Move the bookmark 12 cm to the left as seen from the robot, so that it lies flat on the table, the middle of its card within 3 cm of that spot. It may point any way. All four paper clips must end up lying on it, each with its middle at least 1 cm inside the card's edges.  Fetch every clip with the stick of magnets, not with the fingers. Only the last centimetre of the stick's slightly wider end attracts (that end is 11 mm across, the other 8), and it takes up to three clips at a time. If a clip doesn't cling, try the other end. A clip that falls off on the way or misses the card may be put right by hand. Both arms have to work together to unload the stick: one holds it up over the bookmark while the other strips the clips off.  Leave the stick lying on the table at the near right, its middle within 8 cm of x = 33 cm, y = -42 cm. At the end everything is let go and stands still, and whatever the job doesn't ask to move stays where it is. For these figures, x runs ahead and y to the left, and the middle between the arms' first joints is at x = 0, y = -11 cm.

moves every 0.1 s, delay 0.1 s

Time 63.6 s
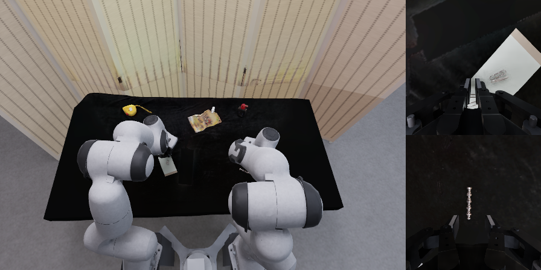C561 R561791369495600503548500588040e541649286 L450813394512599494456500410009e435664323

L498499501
L496499502
L493499503
L492499505
L491499505
L492499506
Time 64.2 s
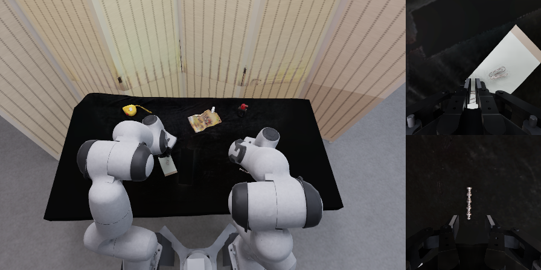C561 R561791369495600503548500588040e541649286 L449813394512599494457500410009e434664323

L492499507
L492499507
L492499508
L491500508
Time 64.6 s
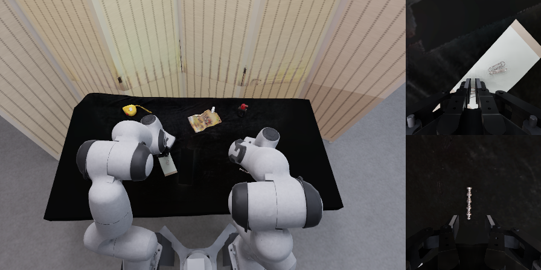C561 R561791369495600503548500588040e541649286 L446813395511599494458500409009e434664323

L493500507499502498500
L495500505499502498500
L495488505499502498540
L494475505498502497540
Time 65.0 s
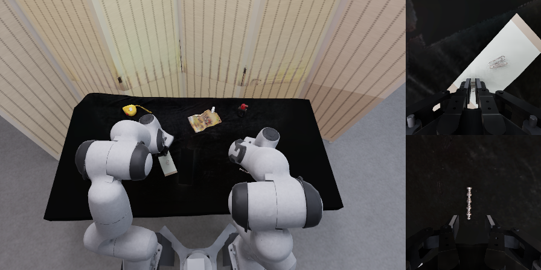C561 R561791369495600503548500588040e541649286 L444812396511599495458500409011e433664322

L484462502496499493540
L475452499494496488538
L472454497494495487526
L476460497495495486515
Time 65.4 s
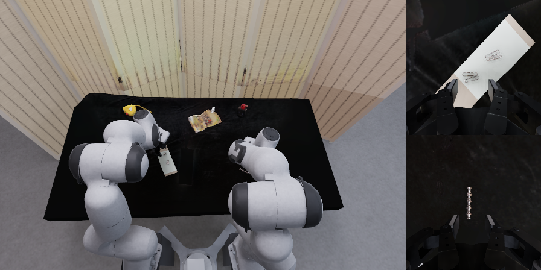C561 R561791369495600503548500588040e541649286 L440805397515599492461499408051e430661319

L489475498497497489500
L501487499498499492500
L509494500499500494500
L511497500499501494500
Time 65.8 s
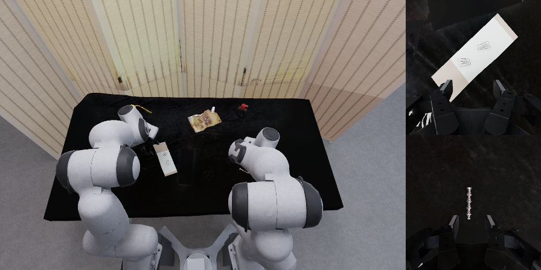C561 R561791369495600503548500588040e541649286 L433797396521597490465498406060e426658314

L511497500499501494500
L510497500499501495500
L508497502500501496500
L506498503
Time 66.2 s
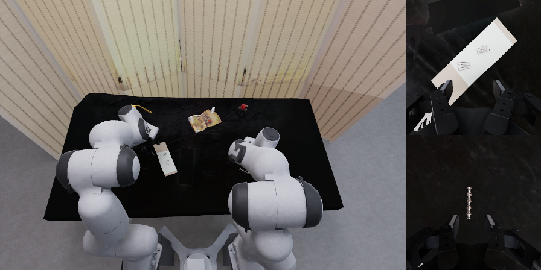C561 R561791369495600503548500588040e541649286 L434797395524597490464499407060e426658314

L503499502
hold
hold
L498501500
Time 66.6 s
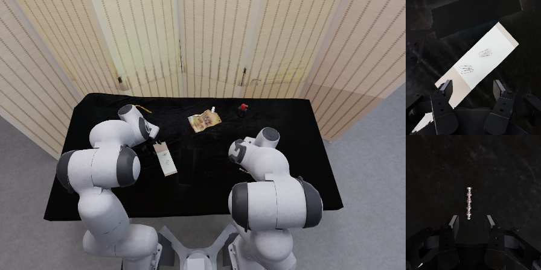C561 R561791369495600503548500588040e541649286 L436796396526596490464500407060e426658314

hold
hold
hold
hold
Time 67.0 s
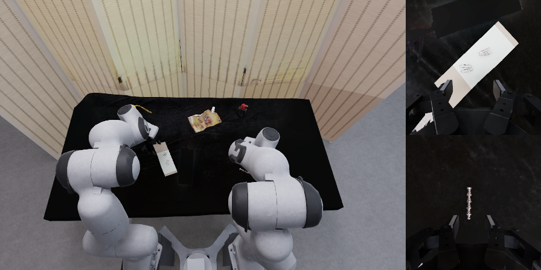C561 R561791369495600503548500588040e541649286 L435796396526596490464500407060e426658314

hold
hold
hold
hold
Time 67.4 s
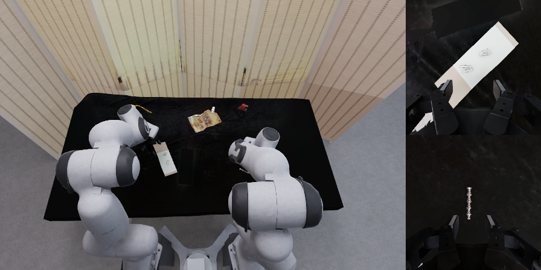C561 R561791369495600503548500588040e541649286 L436796396526596490464500407060e426658314

hold
hold
hold
hold
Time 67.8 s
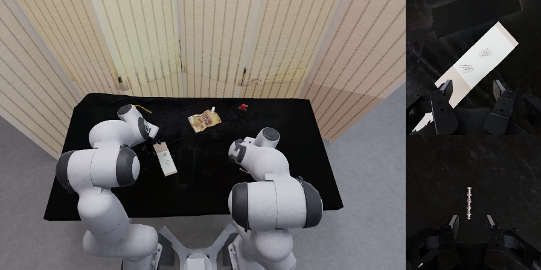C561 R561791369495600503548500588040e541649286 L436796396526596490464500407060e426658314

hold
hold
hold
hold
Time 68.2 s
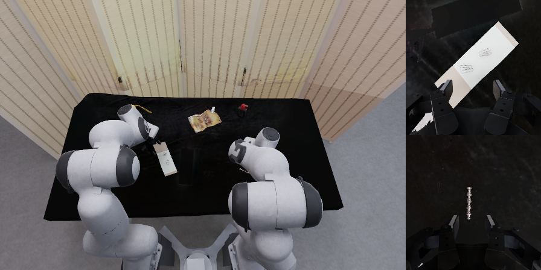C561 R561791369495600503548500588040e541649286 L436796396526596490464500407060e426658314

done
